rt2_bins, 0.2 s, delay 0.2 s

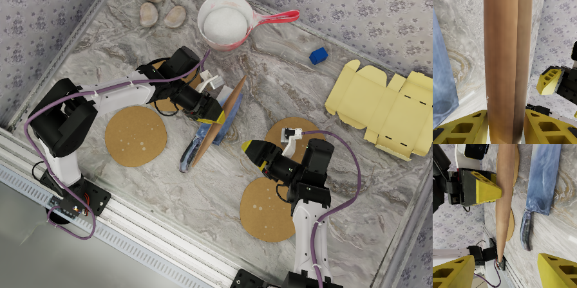R 304 -80 139, 9 91 -41, 4 -41 -91, 53. L 347 35 94, -3 -89 -46, 4 -46 89, 28. Camera 104 -94 1062, 18 10 -98, 48 -88 0

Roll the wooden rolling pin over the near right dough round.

0 128 132 126 132 131 131 113 127 123 130 122 129 132 199
